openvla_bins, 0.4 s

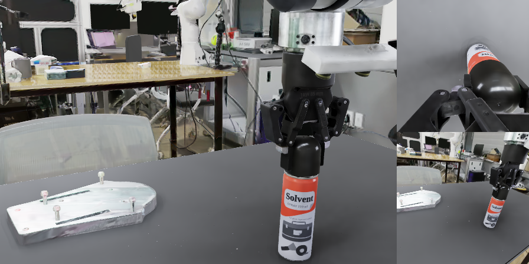R 158 44 653, 1 97 25, -92 10 -37, 52. Camera 375, 0 -96 -26

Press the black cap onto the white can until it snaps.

128 129 128 128 128 128 34
